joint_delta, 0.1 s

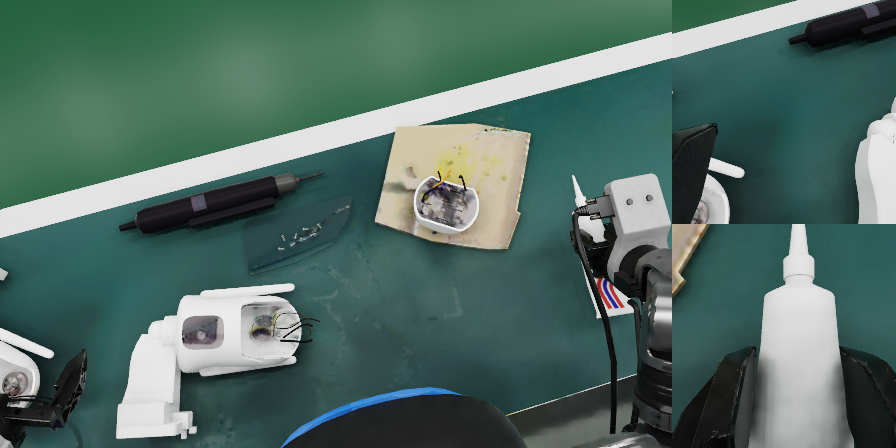R joints 0 -30 -36 -29 7 78 34, 212 -333 48, 60 -9 -79, -10 -99 4, 34. L joints -2 49 51 -40 -1 82 -76, 227 277 160, 74 -29 -60, -35 -93 2, 82. Camera 109 18 691, 29 -9 -95, -28 -96 0

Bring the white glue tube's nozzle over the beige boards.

R422310608475689643461466
